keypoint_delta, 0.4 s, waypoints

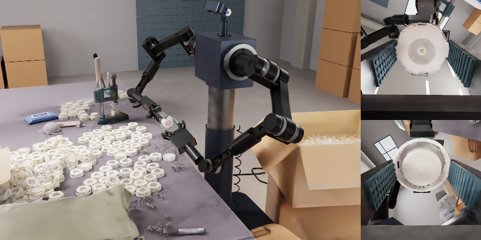R -65 669 1816, 59 20 -78, 26 87 42, 61. L -61 673 1805, -47 -26 85, -85 41 -34, 60. Camera 873, 0 34 94, 100 0 0

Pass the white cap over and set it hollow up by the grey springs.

R500500500494481491505519509 L500500500509495504490505496
